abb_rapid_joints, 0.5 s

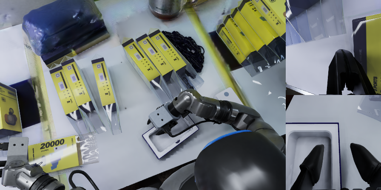R joints -41 -28 44 -18 -3 42 67, 188 44 45, -18 69 -70, 97 25 0, 42. L joints -28 66 1 53 9 25 -44, 239 495 44, 36 37 -86, -24 -85 -47, 0. Camera 90 117 762, 29 -11 -95, -35 -94 0
T_ROB_R: MoveAbsJ [-41.2,-28.0,43.8,-18.4,-3.2,41.9,66.6], vmax, fine, tool0;
T_ROB_R: g_MoveTo 42.3;
T_ROB_L: MoveAbsJ [-28.0,66.2,1.2,53.2,8.9,25.2,-43.7], vmax, fine, tool0;
T_ROB_L: g_MoveTo 0.0;

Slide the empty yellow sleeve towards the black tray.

T_ROB_R: MoveAbsJ [-40.1,-26.5,45.9,-14.9,-4.2,39.0,65.0], vmax, fine, tool0;
T_ROB_R: g_MoveTo 26.7;
T_ROB_L: MoveAbsJ [-28.1,66.5,-4.4,48.8,10.2,25.3,-56.3], vmax, fine, tool0;
T_ROB_L: g_MoveTo 13.9;
